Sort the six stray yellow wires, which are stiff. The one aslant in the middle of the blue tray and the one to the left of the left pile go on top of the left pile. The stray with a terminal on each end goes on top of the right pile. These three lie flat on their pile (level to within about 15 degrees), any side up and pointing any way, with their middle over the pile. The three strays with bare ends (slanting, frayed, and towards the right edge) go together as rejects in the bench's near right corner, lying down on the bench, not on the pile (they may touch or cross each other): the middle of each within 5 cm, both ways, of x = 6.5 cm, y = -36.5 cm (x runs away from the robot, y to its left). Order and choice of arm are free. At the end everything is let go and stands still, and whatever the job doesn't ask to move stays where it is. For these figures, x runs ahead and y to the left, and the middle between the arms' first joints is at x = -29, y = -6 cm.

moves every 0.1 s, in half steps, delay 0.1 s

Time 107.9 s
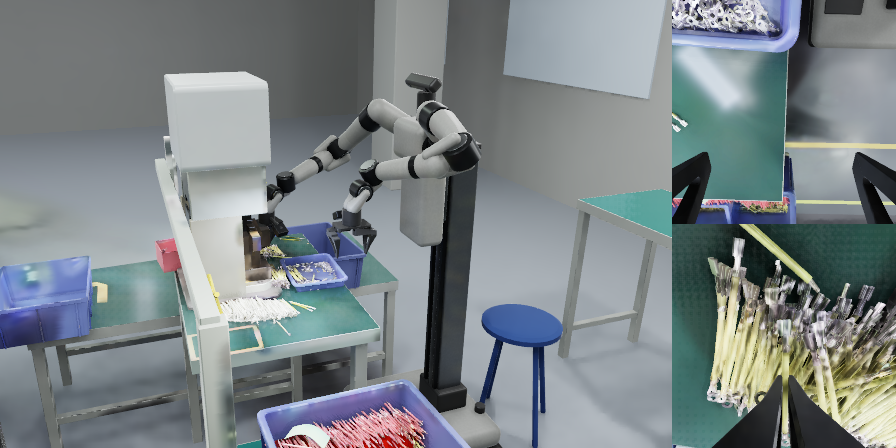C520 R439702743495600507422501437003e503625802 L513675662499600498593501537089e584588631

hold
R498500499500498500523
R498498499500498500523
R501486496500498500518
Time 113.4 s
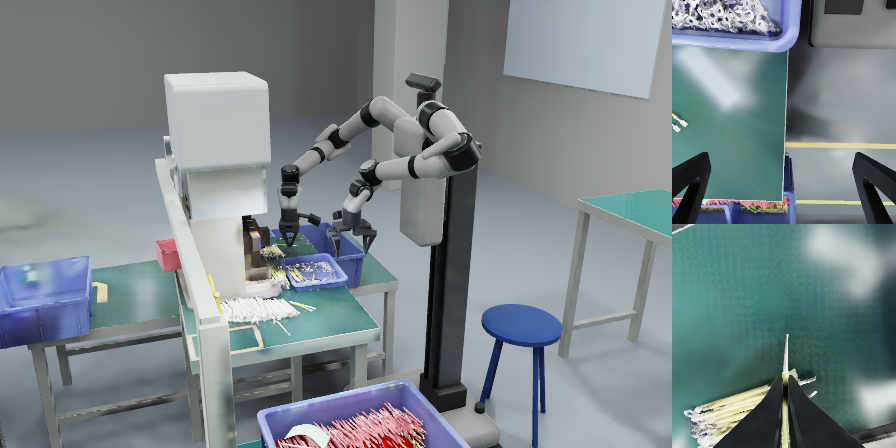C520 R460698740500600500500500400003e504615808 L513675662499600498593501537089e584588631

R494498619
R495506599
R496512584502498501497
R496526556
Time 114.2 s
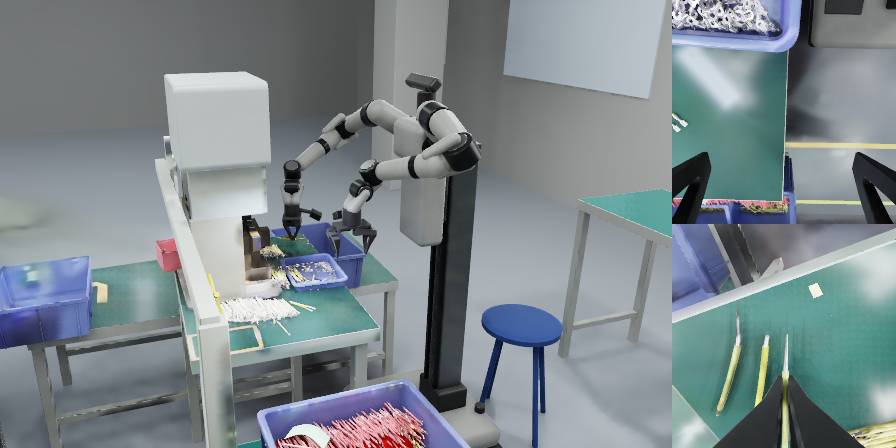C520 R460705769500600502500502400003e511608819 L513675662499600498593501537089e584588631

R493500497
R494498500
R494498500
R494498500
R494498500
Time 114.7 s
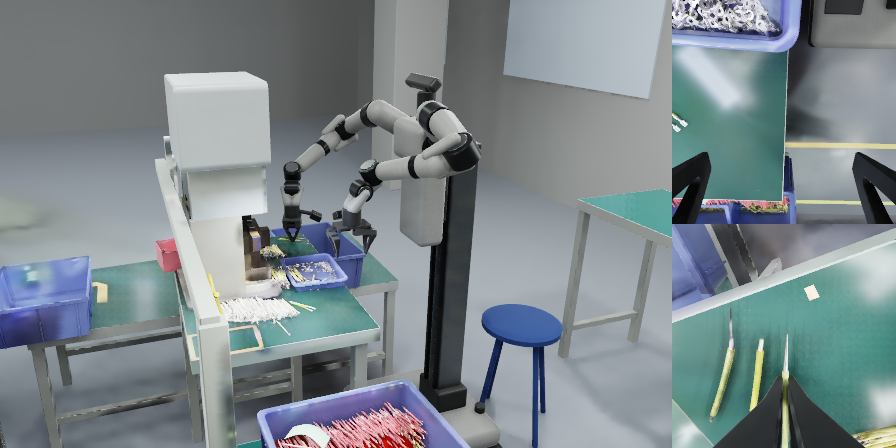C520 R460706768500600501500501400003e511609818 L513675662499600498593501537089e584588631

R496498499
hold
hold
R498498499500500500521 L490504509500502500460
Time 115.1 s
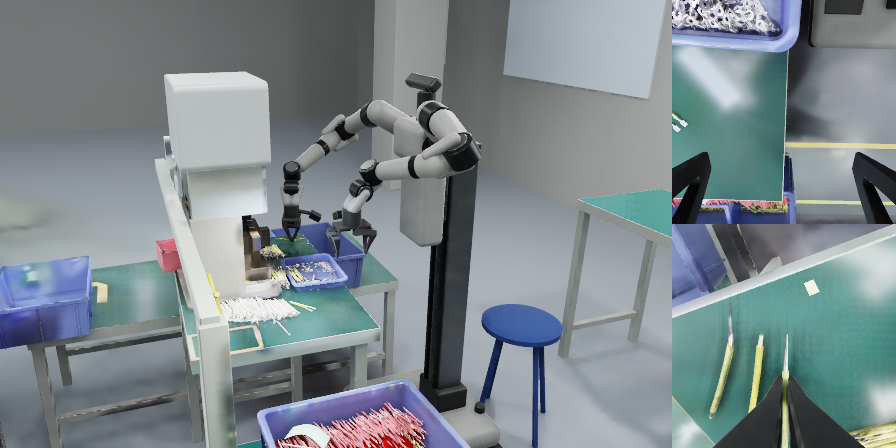C520 R459706768500600501500501400003e511609818 L513675662499600498593501537089e583589631

R498498499500500500521 L480510518500504500460
R500486500500500500517 L455520539500514500460
R499474502 L441528555501520498469
R502448507 L424536578503530497485e402538521
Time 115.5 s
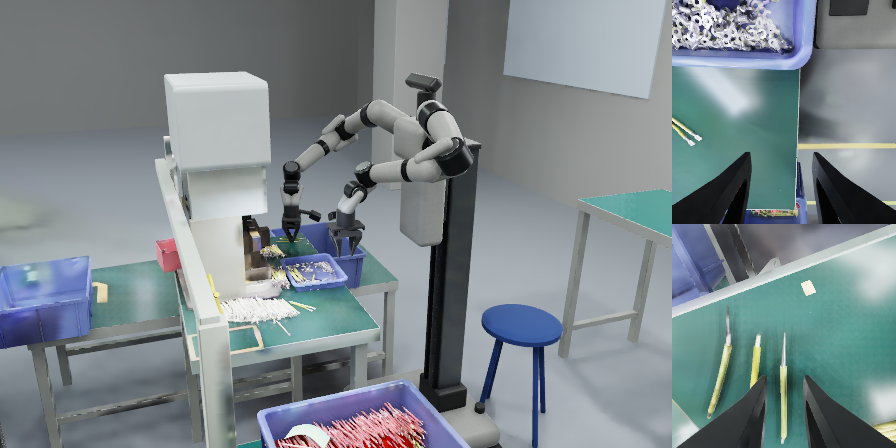C520 R460705768500600500500500400023e511608819 L507677666499600498595502532032e576593632

R503424516 L413538589503538499500e396538533
R503422527 L414540585503538499500
R510438536 L424544578503536499500
R511462534 L447556557501528498500
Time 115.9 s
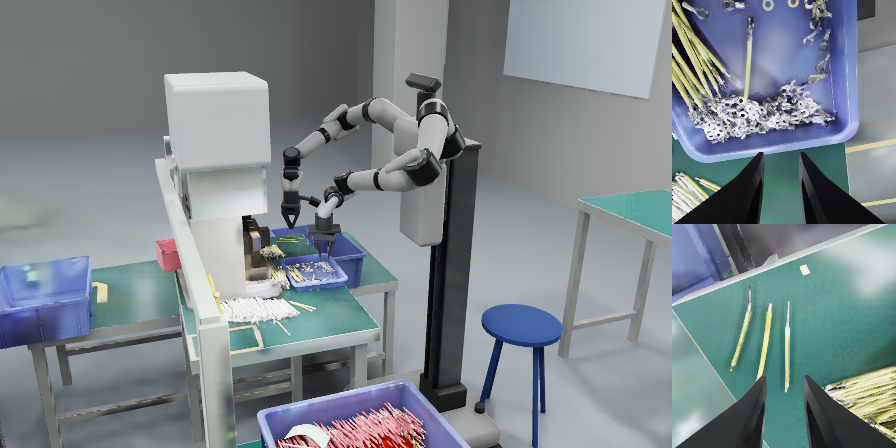C520 R459691770499600500500500400023e513599821 L490686680499600499600501509022e558601637

R511478523 L468564546501522498500
R508488507 L488562527501512496500
R509496499 L494554515503506499500
R507500498 L500538506
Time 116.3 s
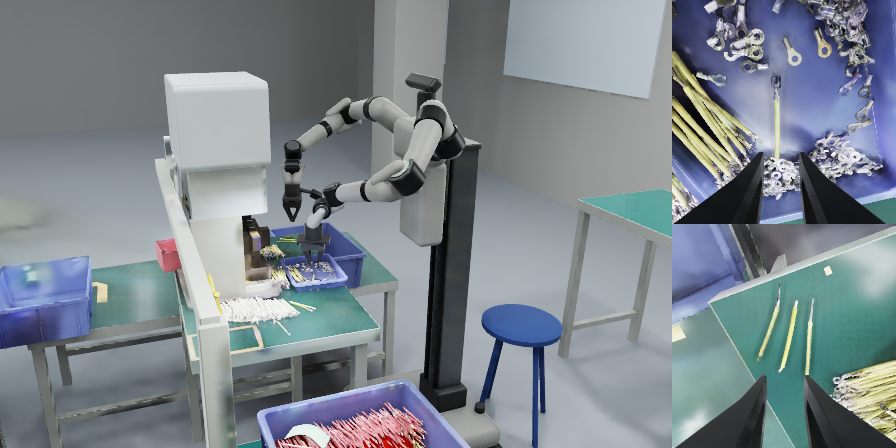C520 R460687774499600501500501400023e515594823 L484697687501600500600499497022e550609642

R504500500 L499526504
R504500500 L499512504
R504500500 L497504503
R504500500 L497500503
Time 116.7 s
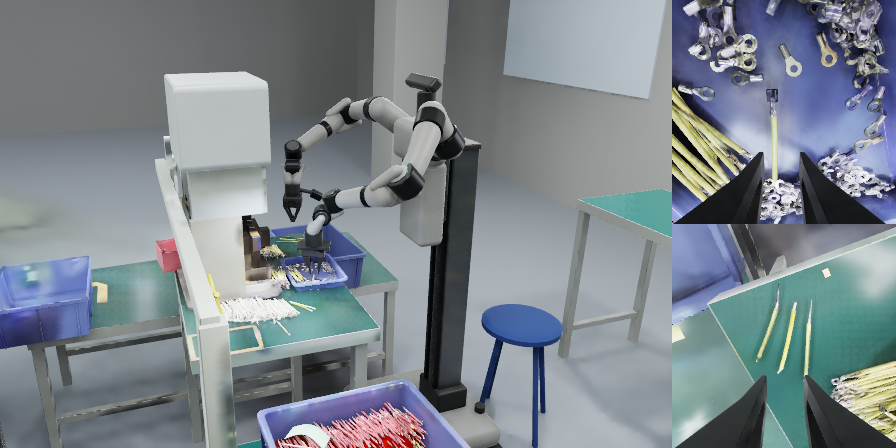C520 R460687774499600501500501400023e515594823 L484701687501600500600499496022e550612643

L497500503
L497500503
hold
hold
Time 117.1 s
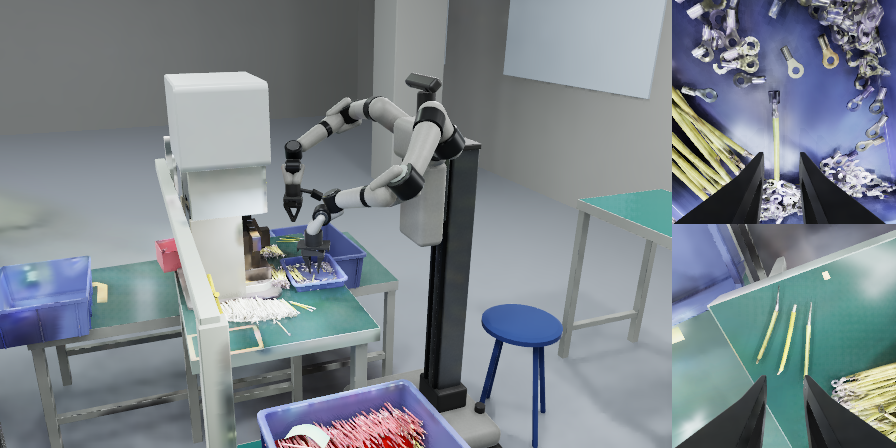C520 R461687774500600501500501400023e515594823 L484701687501600500600499496022e550612643

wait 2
L500504504
L500508506
L499510508
L499506504
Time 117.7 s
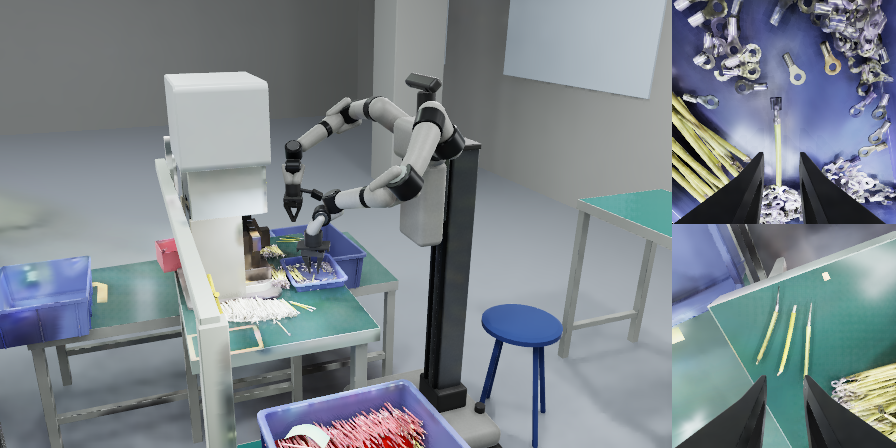C520 R461687774500600501500501400023e515594823 L484702688501600501600499495022e549613644

L499506504
L499508504
L500510504
L500510504
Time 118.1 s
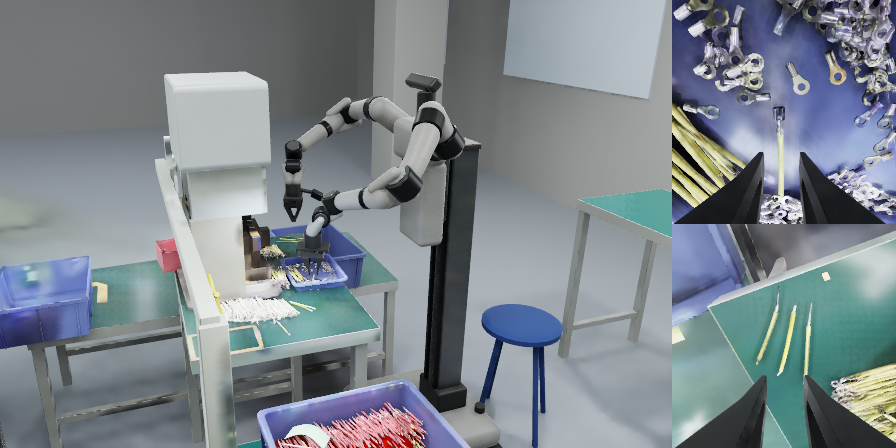C520 R461687774500600501500501400023e515594823 L483704689501600501600499495022e549614645

L499510504
L499510502
L499510502
L500512500
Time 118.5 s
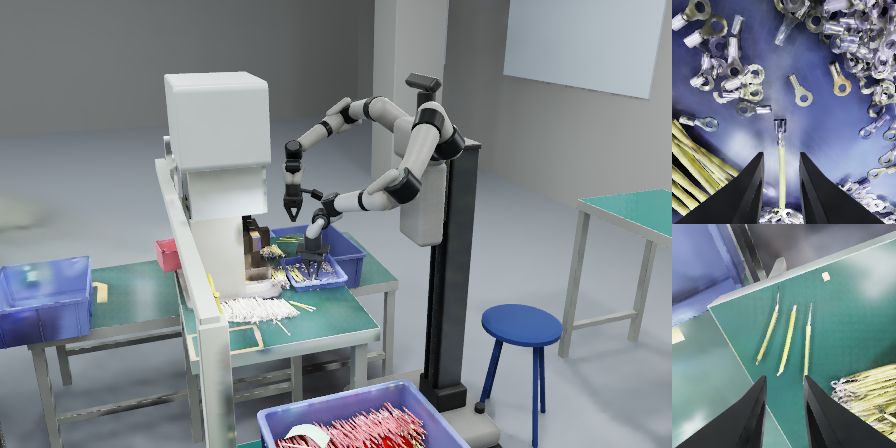C520 R461687774500600501500501400023e515594823 L483705690501600501600499495022e548615645

L500512500
L500500500
hold
L500498500
L502498501
L504496500
L505496498
L503496499
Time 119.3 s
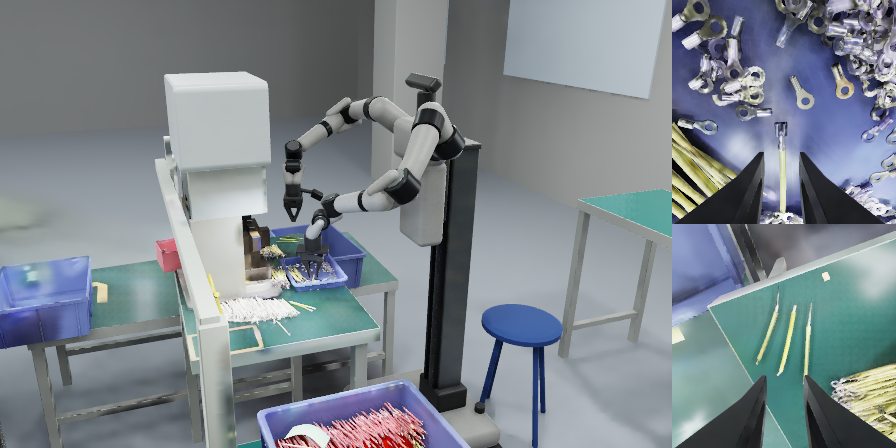C520 R461687774500600501500501400023e515594823 L483706690501600501600499495021e548616646

L501498496
L502498494
L502498494
L502500494500498500479
L501500496500500500479
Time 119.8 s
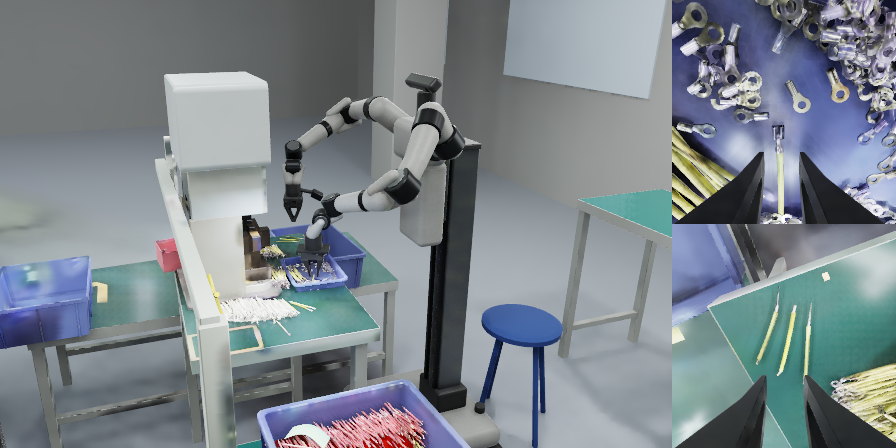C520 R461687774500600501500501400023e515594823 L484706691501600501600499495015e548616645

L501500498500500500492
hold
L500484500
L499468497
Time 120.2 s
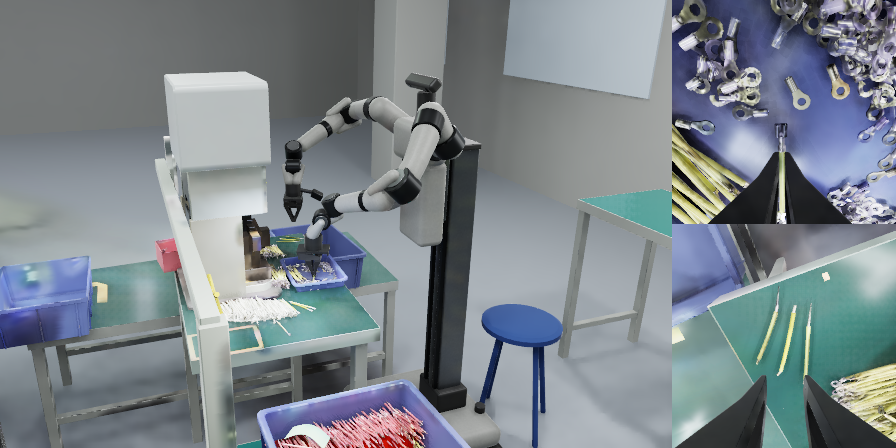C520 R461687774500600501500501400023e515594823 L484705690500600501600500495003e548615645

L485450471
L475444441
L456462402498494499498
L447488380498492499498
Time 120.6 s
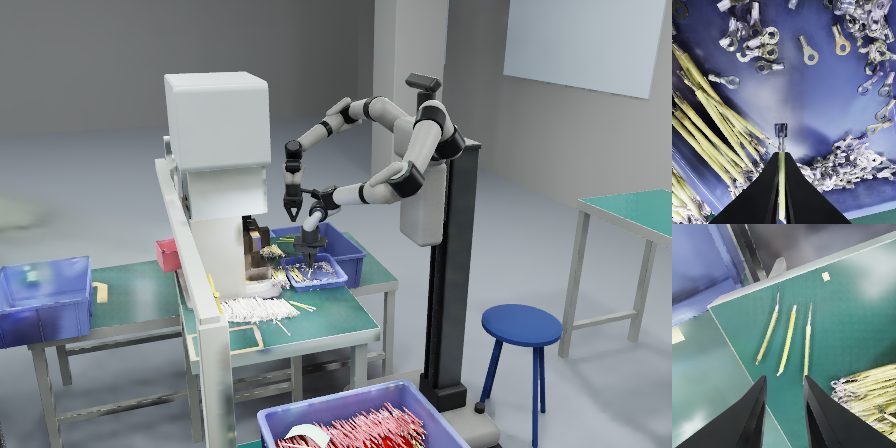C520 R461687774500600501500501400023e515594823 L479696684499600501600501494003e550610643

L452506373498492495498
L456508379500494494498
L451504387
L448502393501496498498
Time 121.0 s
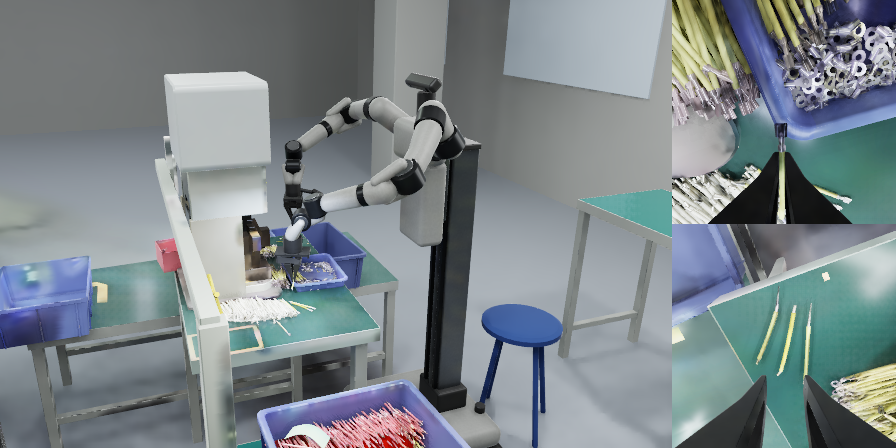C520 R461687774500600501500501400023e515594823 L468696657500600500600500499003e550608642

L454506412
L462510426501498498498
L473524452
L480534469
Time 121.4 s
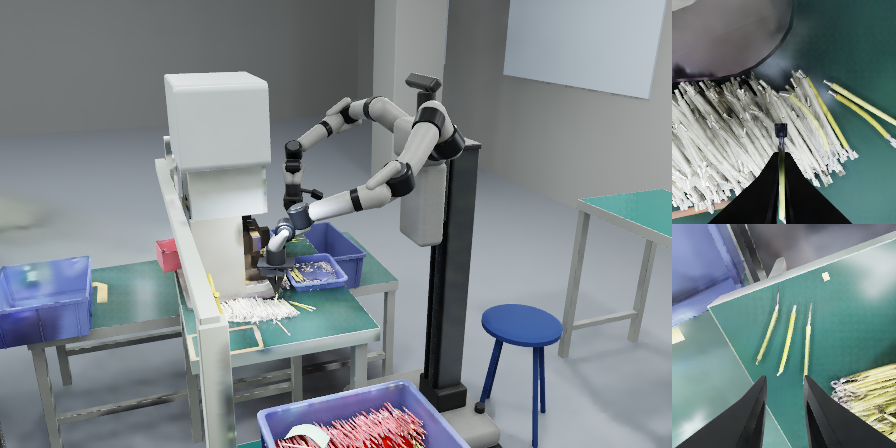C520 R461687774500600501500501400023e515594823 L459696637499600499600501502003e544611645

L491536495
L496532511
L497518514
L496508509
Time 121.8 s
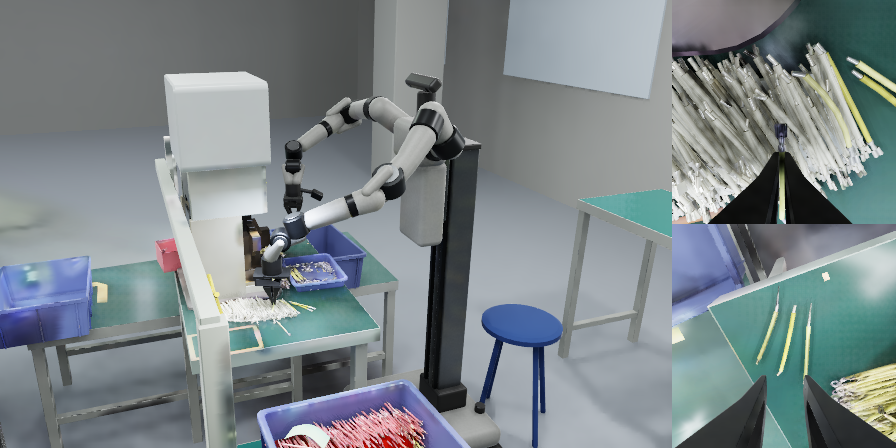C520 R461687774500600501500501400023e515594823 L457701634501600500600499502003e539614650

L499502504
L499502504
L499502504
hold
L499500504
L499500504
L499500504
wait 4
L500500500500500500524
L500500500500500500524
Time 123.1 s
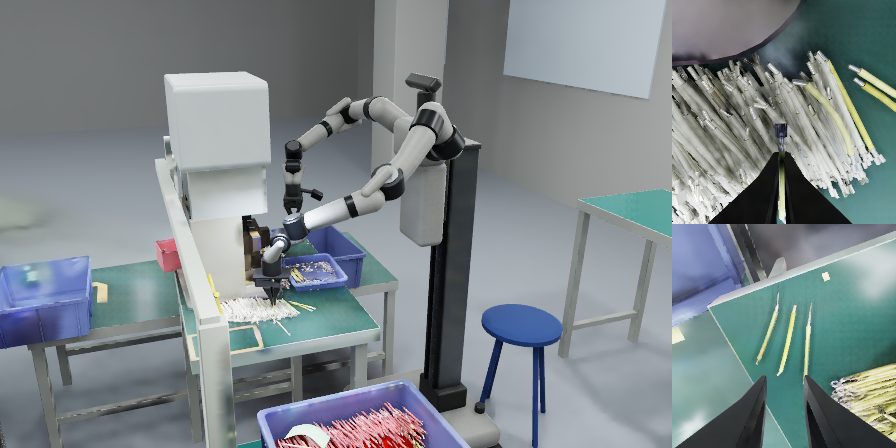C520 R461687774500600501500501400023e515594823 L457702634501600500600499501006e539614650

L501488498500500500518
L502476494
L512472462499480497500
L527474423497460497500
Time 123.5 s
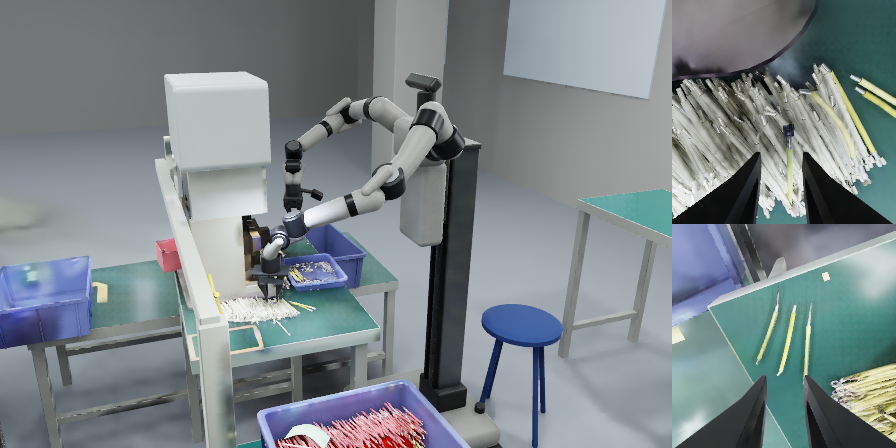C520 R461687774500600501500501400023e515594823 L456699635499600501600501502025e539613649

L536488409497450497500
L538496412499448497500
L530498426501454498500
L530504432501458498500
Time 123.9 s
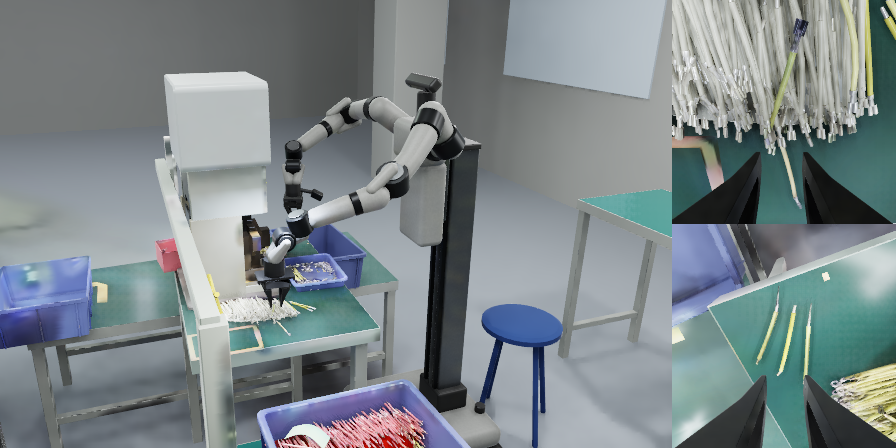C520 R461687774500600501500501400023e515594823 L461696620500600500594501534025e541612647

L525518445501472498500
L519528460501486498500
L509530488
L502524505
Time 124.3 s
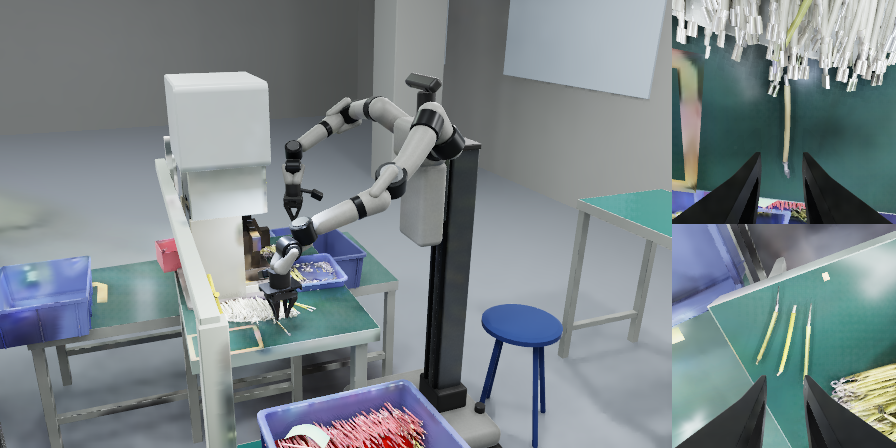C520 R461687774500600501500501400023e515594823 L466700608501600500586500551025e540613648

L498512506
hold
L501500496
L503500497
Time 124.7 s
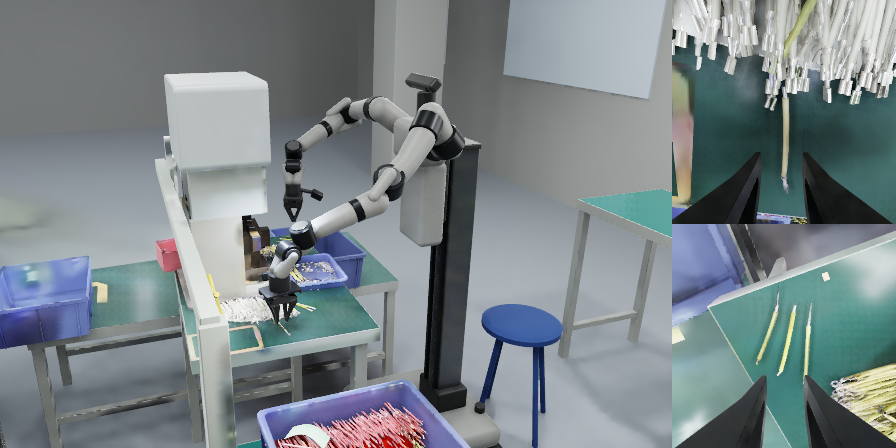C520 R461687774500600501500501400023e515594823 L465702609501600500587499550025e539614649

hold
L503500497
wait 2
L500504500
L502508501
L506512500
L503514503
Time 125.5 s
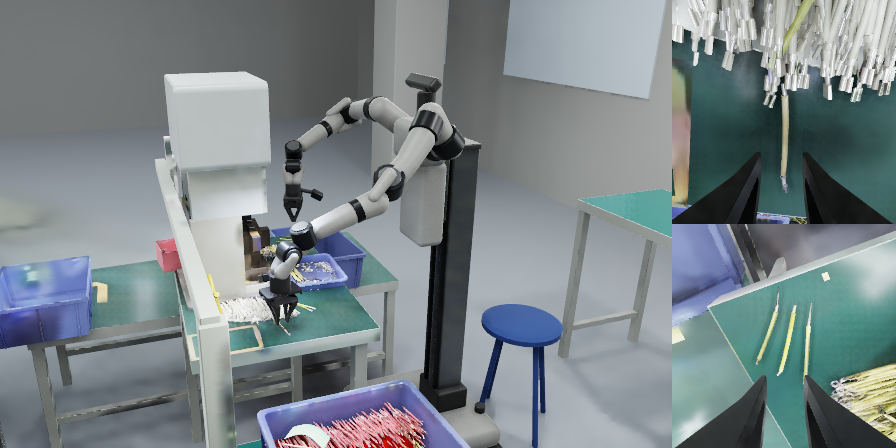C520 R461687774500600501500501400023e515594823 L466702609501600500586499550025e539615649

L502512501
L501514503
L501512503
L499512504
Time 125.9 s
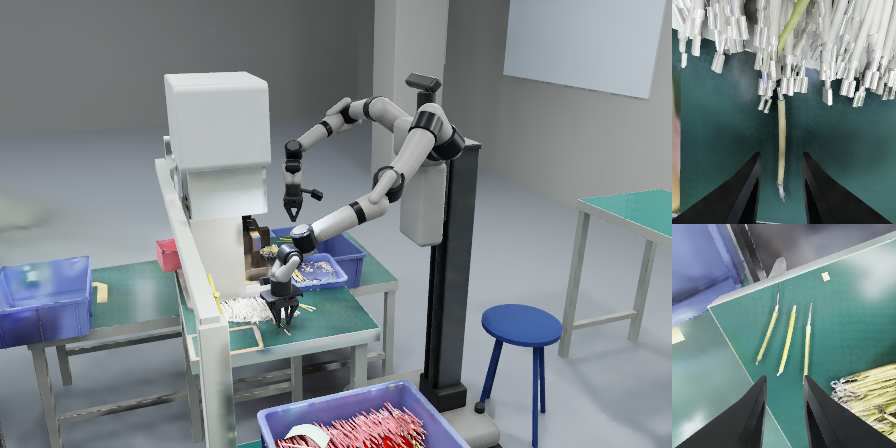C520 R461687774500600501500501400023e515594823 L466704609501600500586499551025e539616650

L499512502
L500512504
L500512504
L499512502
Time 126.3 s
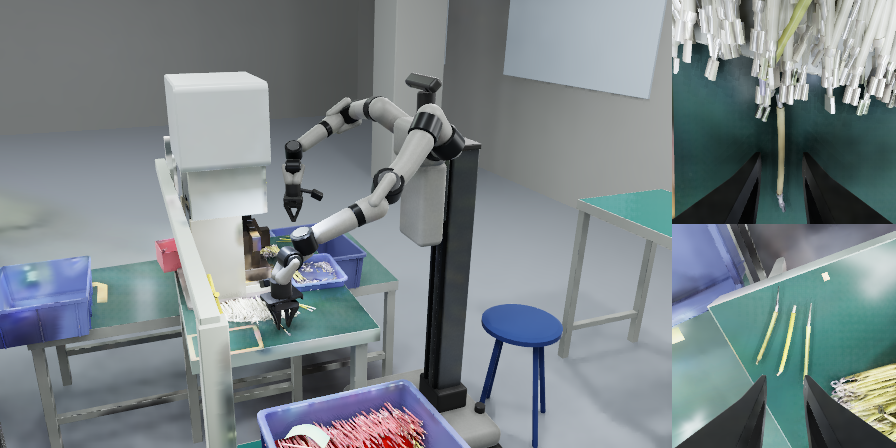C520 R461687774500600501500501400023e515594823 L466706609501600500586499550025e538617650

L501514503
L504516506
L500500500500500500500
hold
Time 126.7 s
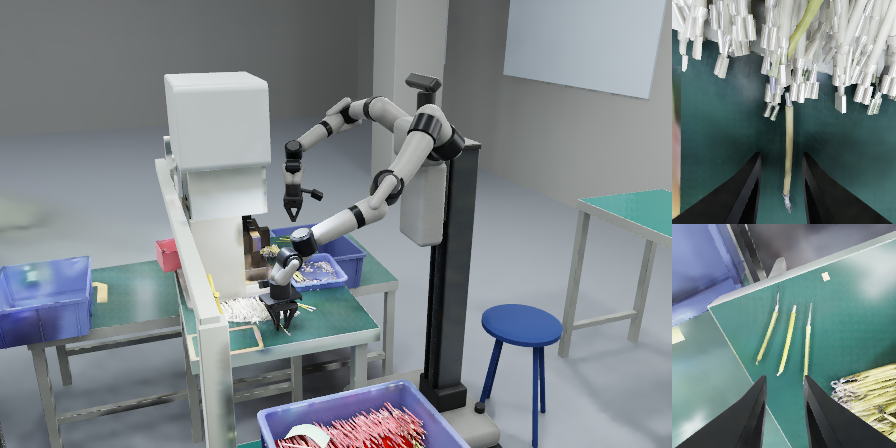C520 R461687774500600501500501400023e515594823 L465707608500600499586500551025e538619651

hold
hold
hold
L500502500500500500475
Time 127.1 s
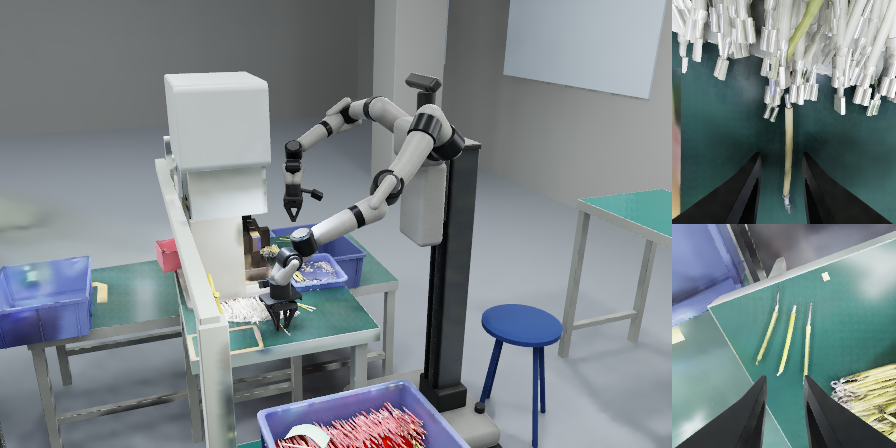C520 R461687774500600501500501400023e515594823 L465707609500600500586500550025e538619651

L500502500500500500475
L502504501500500500488
L503504499
L507500488
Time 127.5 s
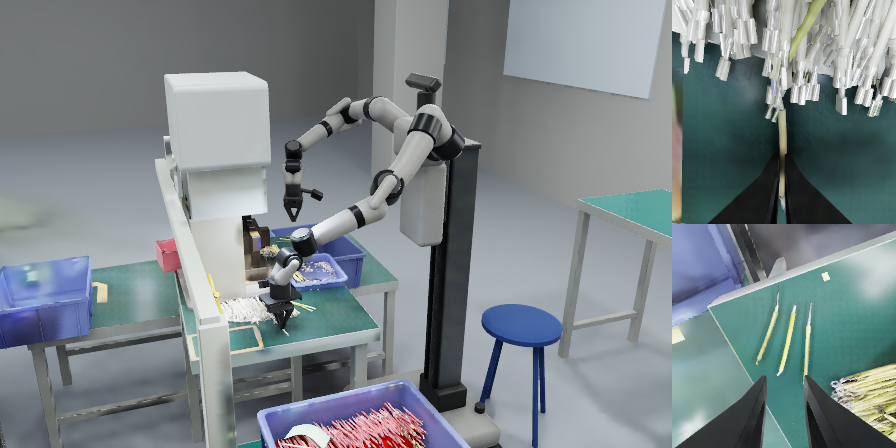C520 R461687774500600501500501400023e515594823 L465707608500600499586501550003e538619651

L514498480
L517490477
L517478472
L504452500499510497498
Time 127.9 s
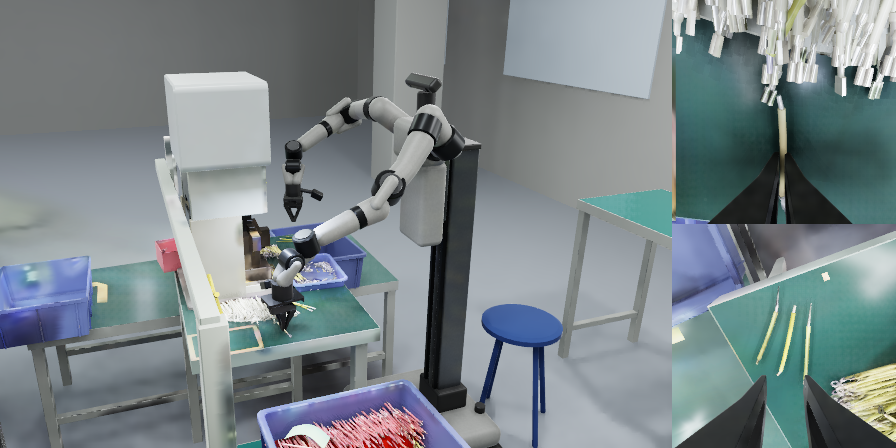C520 R461687774500600501500501400023e515594823 L467706606500600500586500551003e539617649

L493428525500520500498
L475436561499532504498
L470460585498538506498
L479490590497536501498
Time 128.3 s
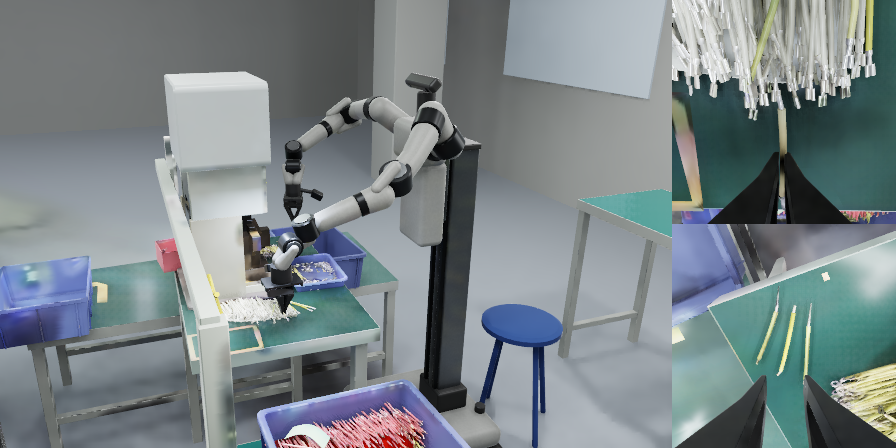C520 R461687774500600501500501400023e515594823 L465697616500600501594499534003e544610645

L484504584500530500498
L482510559499518502498
L485520546499512502498
L488522526499508502498
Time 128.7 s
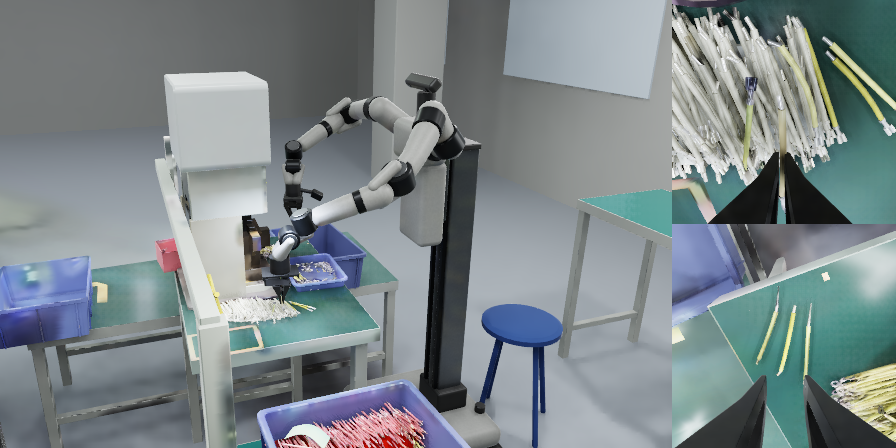C520 R461687774500600501500501400023e515594823 L463699631501600501598499517003e545610645

L492524514
L496512500
L496502499
L492494499
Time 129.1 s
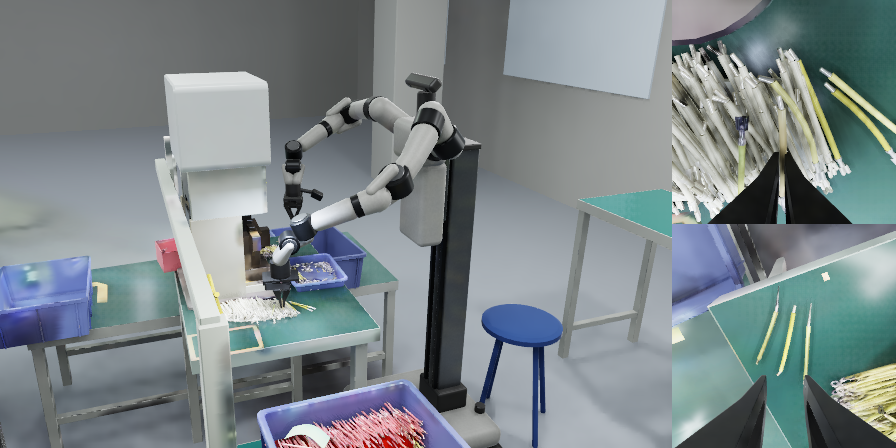C520 R461687774500600501500501400023e515594823 L463703634502600501599498515003e544612646

L492492499
L492494499
L493494497
L492494499
L492494499
L492492499499500502522
L492492499499500502522
L490478498499500504517
L494466498
